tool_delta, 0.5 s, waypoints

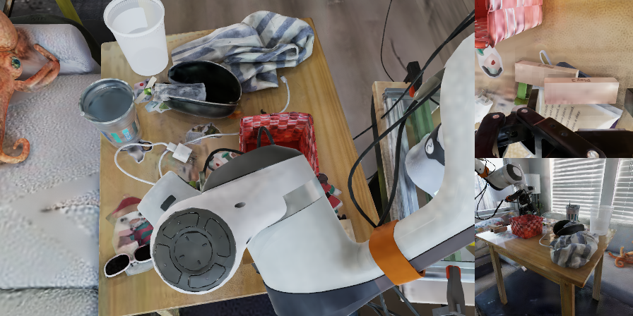R -51 630 187, -3 94 34, 8 34 -94, 88. Camera 660, -1 89 45, 100 1 0

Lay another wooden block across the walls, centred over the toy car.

R500499509500500499499
